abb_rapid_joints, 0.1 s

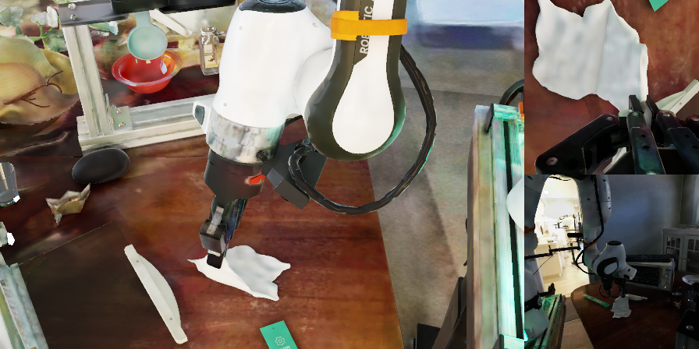R joints -14 30 24 -149 -17 188 23, 435 170 84, 14 26 -96, 0 96 26, 9. Camera 237 618 660, 22 -72 -66, -96 -29 0
MoveAbsJ [-13.7,29.5,24.0,-149.0,-16.8,188.2,23.4], vmax, fine, tool0;
g_MoveTo 8.6;

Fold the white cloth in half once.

MoveAbsJ [-37.3,35.4,37.3,-151.4,-25.3,190.3,19.0], vmax, fine, tool0;
g_MoveTo 0.0;
